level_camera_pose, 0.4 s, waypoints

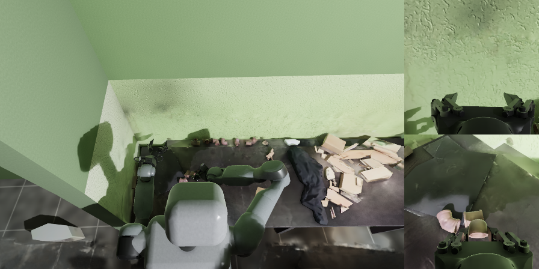R -57 1414 552, -47 82 34, 61 2 79, 35. L -279 1259 735, 11 28 95, 99 1 -12, 89. Camera 1479, 0 85 53, 100 -1 0
R486854388453582534561502579035 L430815434511528595599501488089

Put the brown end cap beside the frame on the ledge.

R516853404465582545580500560024
